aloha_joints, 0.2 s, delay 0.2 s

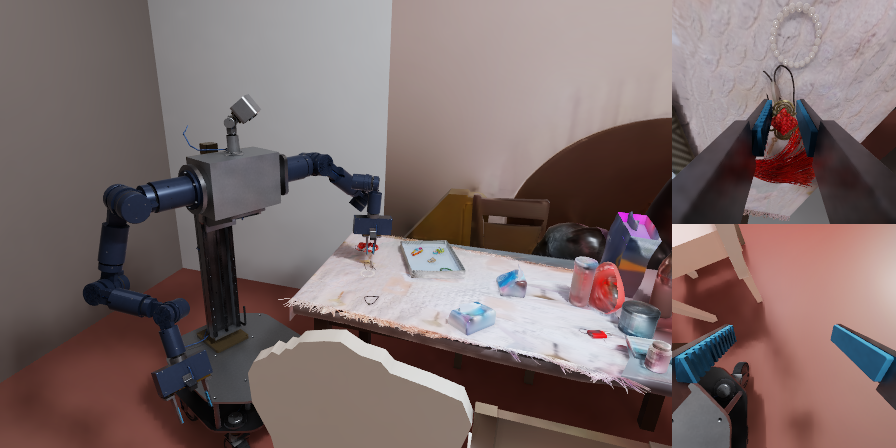R joints 88 -74 58 93 -4 -61 -144, 421 -423 -141, 46 -1 -89, 1 -100 1, 92. L joints -95 -37 114 -142 -57 108 -15, 333 480 78, -4 -3 -100, -65 -75 5, 23. Torso joints 535. Base. Head 46 52. Camera 1467 -875 847, -66 67 -34, 71 70 0
[-1.651, -0.649, 1.982, -2.474, -0.988, 1.893, -0.262, 0.24, 1.536, -1.298, 1.018, 1.628, -0.070, -1.064, -2.512, 0.99, 0.535, 0.000, 0.000, 0.000, 0.800, 0.899]

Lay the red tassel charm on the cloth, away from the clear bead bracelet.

[-1.280, -0.591, 1.400, -2.370, -1.127, 1.880, -0.165, 0.00, 1.536, -1.298, 1.018, 1.629, -0.070, -1.064, -2.511, 0.99, 0.536, 0.000, 0.000, 0.003, 0.799, 0.899]
